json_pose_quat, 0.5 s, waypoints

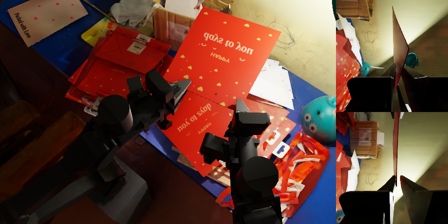R 285 53 304, 79 61 -3, 3 2 100, 6. L 254 173 302, 97 -22 0, 1 1 100, 7. Camera -23 1 875, 32 26 -91, 63 -78 0
{"right": {"position": [0.285, 0.053, 0.304], "rotation": [0.309, 0.318, 0.645, 0.623], "gripper": 0.006}, "left": {"position": [0.254, 0.173, 0.302], "rotation": [0.554, 0.553, 0.444, 0.437], "gripper": 0.007}}

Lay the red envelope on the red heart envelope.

{"right": {"position": [0.274, 0.044, 0.306], "rotation": [0.309, 0.317, 0.643, 0.625], "gripper": 0.084}, "left": {"position": [0.255, 0.173, 0.301], "rotation": [0.553, 0.554, 0.445, 0.436], "gripper": 0.000}}
